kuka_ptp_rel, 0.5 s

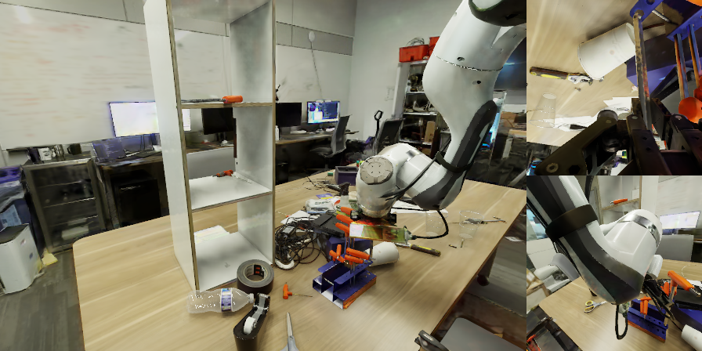R joints -32 18 2 -134 -113 156 135, 487 -304 221, 31 -60 -74, 85 52 -7, 11. Camera 75 429 627, 78 -55 -29, -58 -81 -1

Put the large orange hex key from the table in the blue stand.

PTP_REL {A1 -0.14, A2 0.05, A3 0.14, A4 -0.04, A5 -0.09, A6 -0.06, A7 0.07}
GRIP(0.2)
